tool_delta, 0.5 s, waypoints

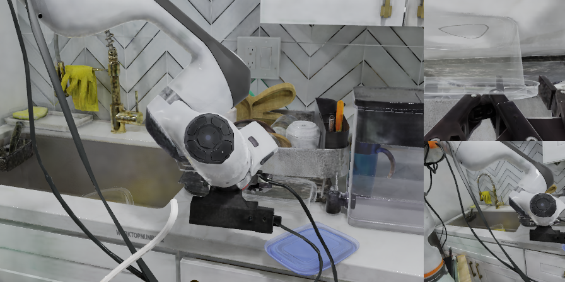R 62 386 856, 19 57 80, -97 0 24, 44. Camera 442, 0 32 95, 100 0 0

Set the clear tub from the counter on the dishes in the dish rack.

R501499501500501500460
